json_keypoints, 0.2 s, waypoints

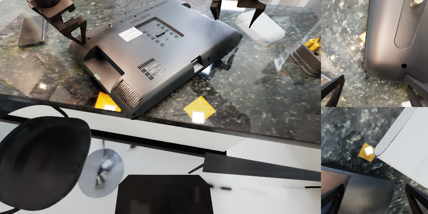R 695 -214 41, 1 -20 -98, -46 -87 17, 100. L 608 284 61, 19 3 -98, -63 -76 -14, 98. Base. Camera 218 24 308, 50 0 -87, 0 -100 0
{"right": {"points": [693.8, -189.6, 158.6, 722.6, -161.7, 30.6, 667.4, -265.9, 51.5]}, "left": {"points": [584.8, 280.5, 178.3, 570.3, 238.5, 52.1, 645.0, 328.8, 69.0]}, "base": [0.0, 0.0, 0.000]}

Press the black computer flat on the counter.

{"right": {"points": [693.8, -189.8, 158.7, 722.5, -162.3, 30.8, 667.7, -265.8, 51.5]}, "left": {"points": [585.2, 280.9, 178.4, 570.5, 238.6, 52.1, 645.6, 329.7, 69.2]}, "base": [0.0, 0.0, -0.001]}
